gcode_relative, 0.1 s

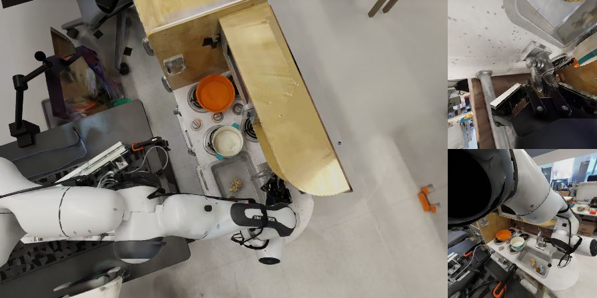R 737 -107 149, 43 70 -57, -64 68 36, 28. Camera 511 -135 1370, 5 16 -99, 96 -30 0

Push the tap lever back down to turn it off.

G91 G1 X2.7 Y0.0 Z-3.3 A1.8 B1.3 C-3.3 S27.2
